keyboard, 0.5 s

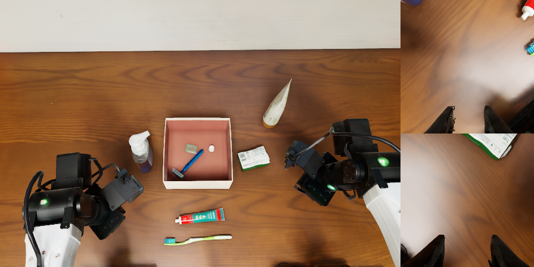R 258 686 169, -22 96 16, 63 1 78, 38. L -189 703 101, 16 98 13, 69 -1 -73, 27. Camera 857, 1 92 40, 100 -1 0

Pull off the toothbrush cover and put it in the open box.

R> d1 s1 L> r1
